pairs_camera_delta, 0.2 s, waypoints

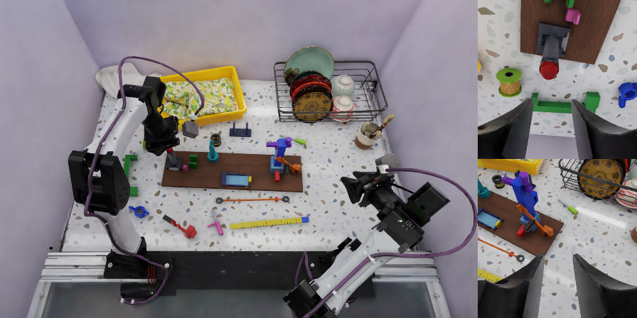R 299 45 801, -42 -66 62, 90 -38 21, 32. L -254 -41 966, 16 44 88, 15 88 -46, 44. Camera 966, 1 -49 -87

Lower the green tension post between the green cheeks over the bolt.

R: position x=+0 y=+0 z=+0 grip=+1 | L: position x=-32 y=+13 z=+2 rotation rx=-6.0 ry=-12.3 rz=-8.7
